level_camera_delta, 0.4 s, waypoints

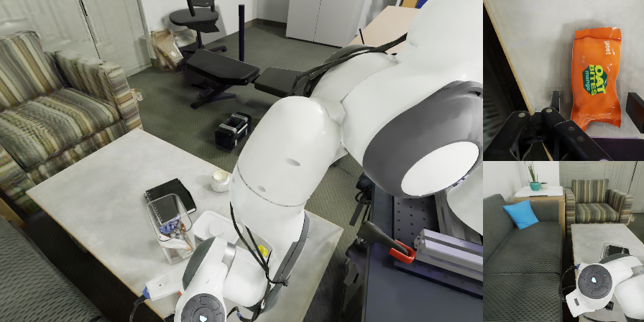R -134 759 265, -23 90 37, 86 1 50, 69. Camera 777, 0 66 75, 100 0 0

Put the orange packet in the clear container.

R500502502500502498475
